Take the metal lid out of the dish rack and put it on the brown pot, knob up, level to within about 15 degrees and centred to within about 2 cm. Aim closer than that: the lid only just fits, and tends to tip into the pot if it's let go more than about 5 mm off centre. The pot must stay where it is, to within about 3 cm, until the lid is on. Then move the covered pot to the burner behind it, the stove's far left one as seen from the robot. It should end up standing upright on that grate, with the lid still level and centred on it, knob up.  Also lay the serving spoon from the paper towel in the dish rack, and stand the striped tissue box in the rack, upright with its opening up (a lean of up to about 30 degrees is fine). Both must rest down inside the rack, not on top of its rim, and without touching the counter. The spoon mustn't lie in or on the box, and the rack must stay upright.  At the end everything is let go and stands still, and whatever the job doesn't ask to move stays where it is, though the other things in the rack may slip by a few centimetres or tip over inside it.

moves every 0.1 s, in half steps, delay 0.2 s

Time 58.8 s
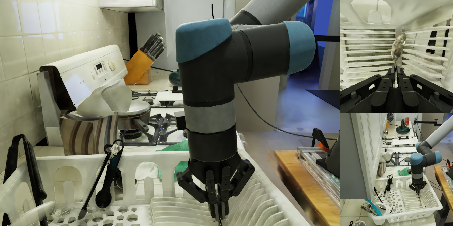C518 R522577347514599501598486512004

R496488498499498511496
R500494500
R500494500
R498494499
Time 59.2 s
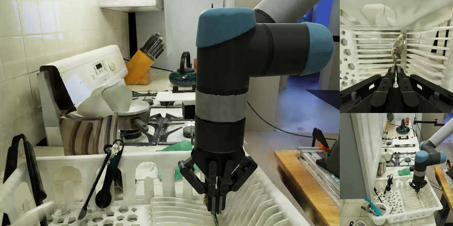C518 R520574347501600500599499512004

R498496499
hold
hold
hold
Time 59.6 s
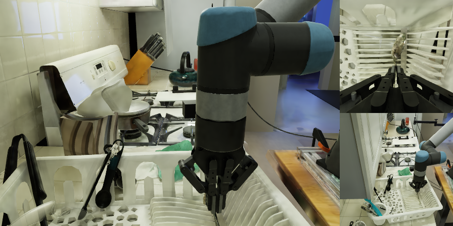C518 R520574347500600500599500512004

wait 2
R500510500
R498522499
R498524499
R500522500
R503520499
R503522499
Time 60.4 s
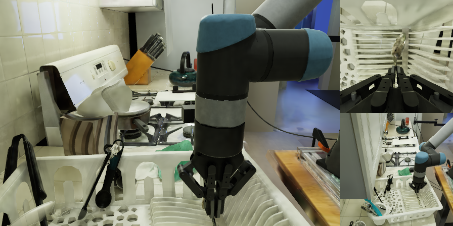C518 R519576347500600500599500513004

R502520501
R502514501
R502510501
R502506501501502498517
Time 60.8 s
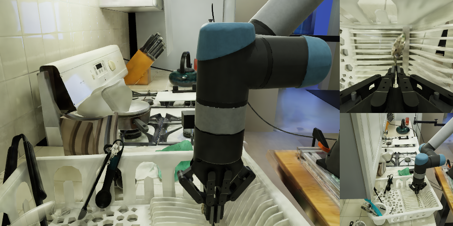C518 R519578347500600500599500513004

R502506501501502498517
R502504501501500498517
R502504501500500500507
hold
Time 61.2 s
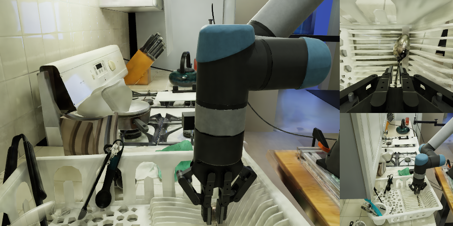C518 R519579347500600500599500512017

hold
hold
hold
hold
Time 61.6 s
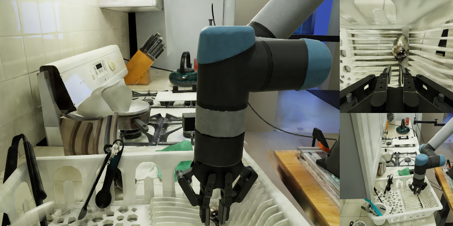C518 R519580347500600500599500512021

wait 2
R500488500
R500476500
R498466499
R498474499
R498474499500496500537
R499470497500492500537
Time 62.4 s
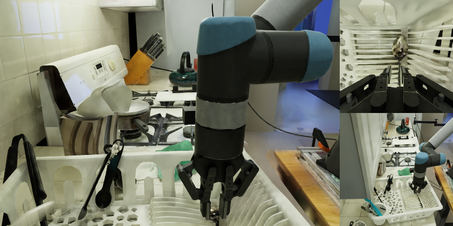C518 R520577347500600500599500512021

R499462497500490500536
R500466496500492500524
R499468493499484502513
R499466488499472502500
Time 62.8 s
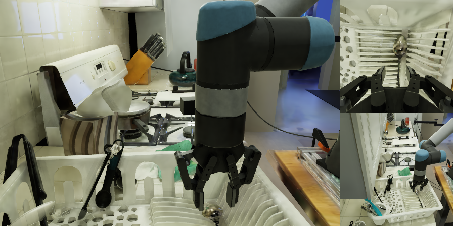C518 R520571347501600500599499516051

R499468488499470502500
R501468489500468500500
R501468489500468500500
R501470489500470500500
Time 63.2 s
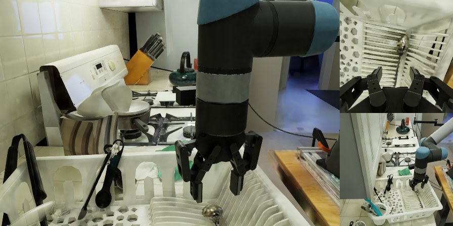C518 R520566345501600500595499531058

R500470487499470502500
R501468487499468502500
R501468487499470502500
R501468489500470500500
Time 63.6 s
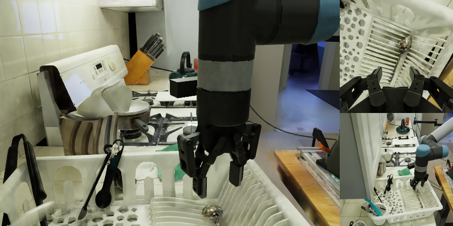C518 R520562343501600500587499549058

R500468487500468500500
R501468489499468502500
R501470489499472502500
R501470489499472502500
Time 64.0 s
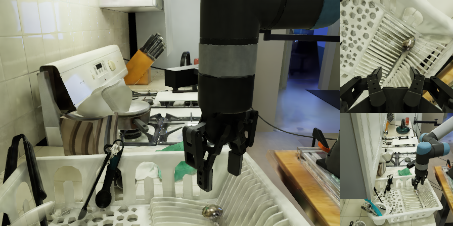C518 R520557342501600501578499563058

R500478491500480500500
R500488496500490500500
R501494498
R501496498
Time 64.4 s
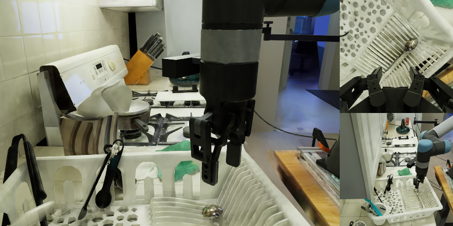C518 R520553340501600500566499575058

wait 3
R487498509498500504500
R449500538498498510500
R398504582497498521500
R354506633498496528500
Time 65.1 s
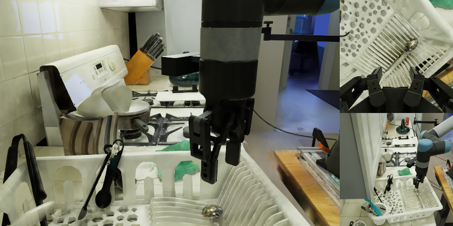C518 R519552341499600500565500576058

R333506683503496537500
R334502727510494540500
R352498760518496542500
R379492779524496538500
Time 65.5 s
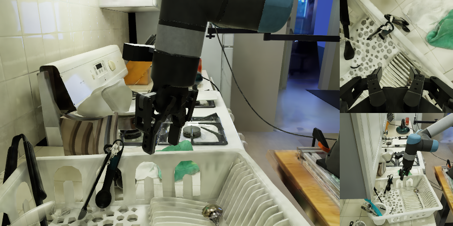C518 R493552366480598500562513578058

R414490773529498531500
R449490747528500524500
R476492698525502518500
R493496629517502510500
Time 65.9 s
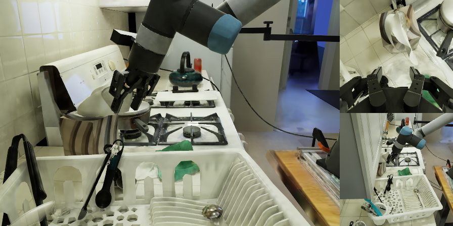C518 R473550409459591511557515581058

R500502557507500503500
R502506514
R503508504
R503506504
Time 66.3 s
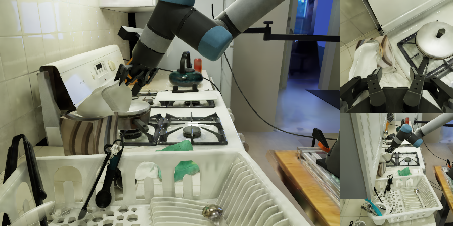C518 R469548435452585522556510582058

R503506504
R502504501
hold
hold
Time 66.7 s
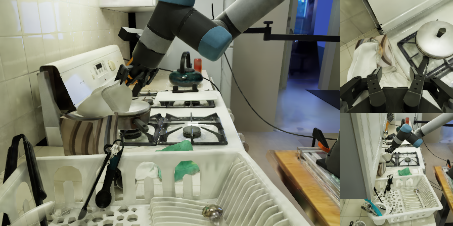C518 R469549436452585522556510582058

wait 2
R488504501505498503500
R477508502509494504500
R470510504511492505500
R471510502510490507500
R469508501510490507500
R467508500510490507500
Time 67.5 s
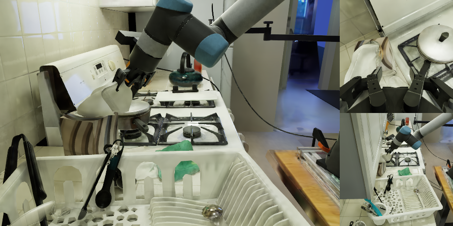C518 R466550437449583524553508584058

R467508500510492507500
R469510501510492507500
R469510501511492505500
R468510503509492504500
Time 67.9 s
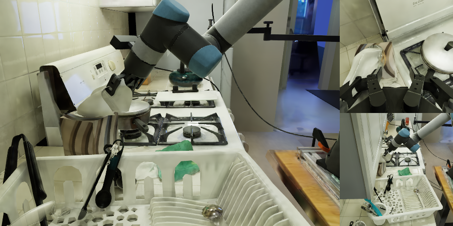C518 R461552437444579526548505588058

R473508501507494503500
R474510503505496504500
R474512503505496504500
R479510501
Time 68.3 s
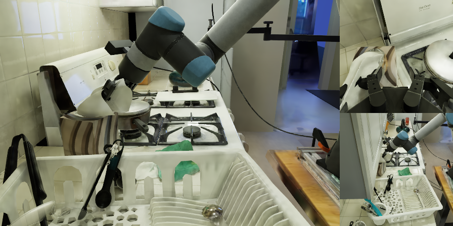C518 R456555438442576528545501589058

R481512502
R480514504
R483512503
R483512503
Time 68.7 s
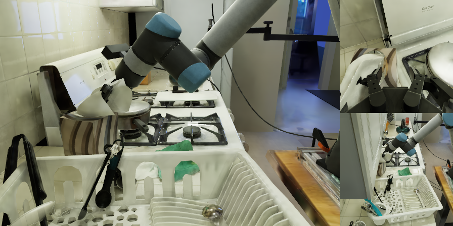C518 R453558439440575528543501590058

R482514505
R482512505
R486510502
R487510505
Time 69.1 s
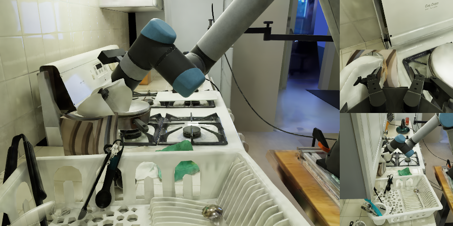C518 R450560440440575528543501590058

R485512504
R487510505
R490504502
R496500500
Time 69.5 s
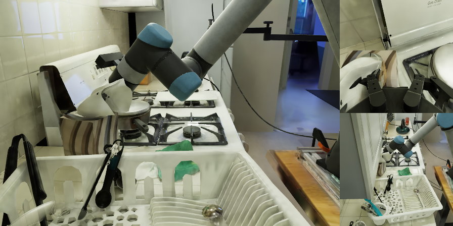C518 R448563441440575528543500590058

R496496498502498501460
R498496499502498501460
R496496498502500501460
R498496499500500500460
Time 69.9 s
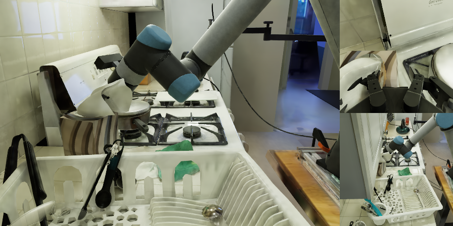C518 R447564441440575528543500590056

R498498499500500500472
R500498500500498500485
R500498500500500500488
R500498500500500500488
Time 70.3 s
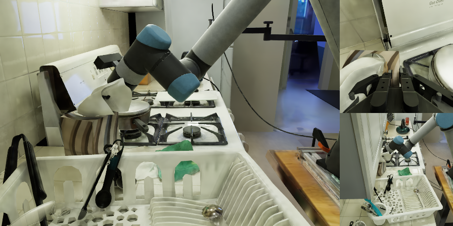C518 R447564441440575528543500590012

R500498500500500500488
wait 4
R500488500
R501476498
R503466499
R500476500
R504476500
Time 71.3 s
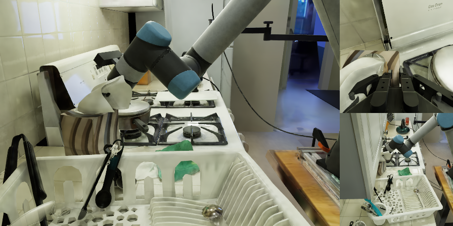C518 R447562441440575528542500591012

R506474501500498500490
R511468501500496500490
R511468501
R509478500
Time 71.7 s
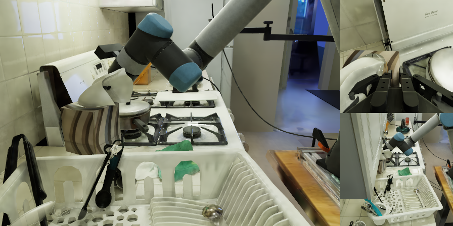C518 R448557441440575528542500591012

R511480501500496500490
R515482500500494500490
R522476501500492500490
R522476499500494500490
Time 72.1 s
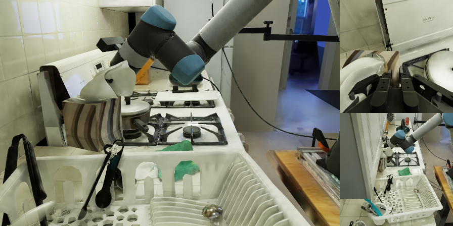C518 R450552441439575526540500592012

R515484500
R516484499500496500490
R520482500500494500490
R524476500500492500490
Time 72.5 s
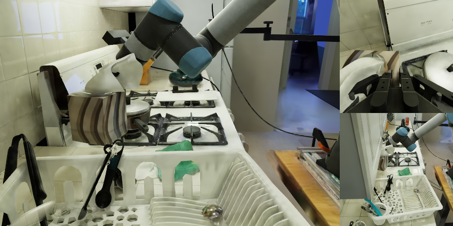C518 R453548440438575524536500593012

R524478500500492500490
R517486501
R518486500500496500490
R520484500500496500490
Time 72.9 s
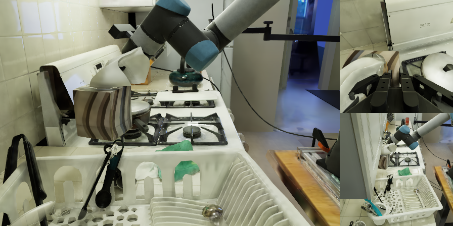C518 R457544440437574521532500595012

R525478498500492500490
R524478500500492500490
R517484501
R517484501500496500490
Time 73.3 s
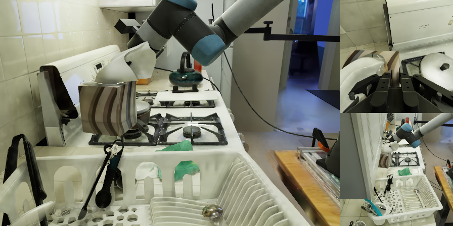C518 R460541440436574519528500596012

R518484500500494500490
R525478498500492500490
R525478498500492500490
R518484500
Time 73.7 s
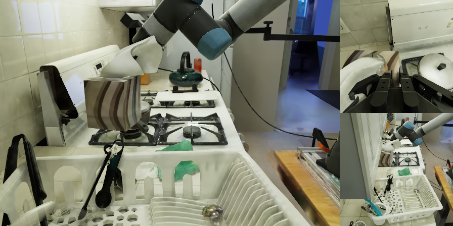C518 R464537439435574517525500597012

R515486500500496500490
R518484500498496499490
R524478500498494499490
R524478500500492500490
